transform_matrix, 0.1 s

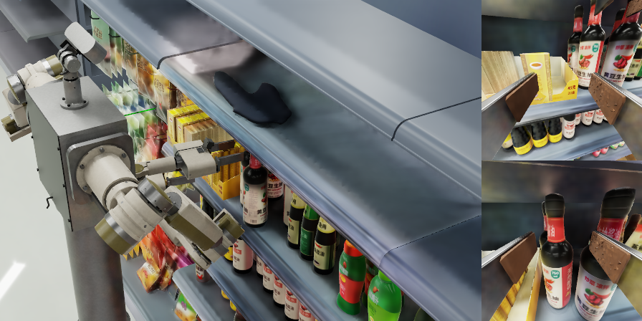R 471 55 220, 99 -14 1, -14 -99 0, 68. L 381 191 97, 97 -25 0, -25 -97 0, 66. Camera -428 -1586 1343, 42 74 -53, 87 -49 0
right matrix: -0.006 -0.139 0.990 0.471 0.000 -0.990 -0.139 0.055 1.000 -0.001 0.005 0.220; gripper: 0.068
left matrix: -0.004 -0.245 0.970 0.381 0.000 -0.970 -0.245 0.191 1.000 -0.001 0.004 0.097; gripper: 0.066

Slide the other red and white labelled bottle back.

right matrix: -0.005 -0.132 0.991 0.473 0.000 -0.991 -0.132 0.057 1.000 -0.001 0.005 0.220; gripper: 0.067
left gripper: 0.067
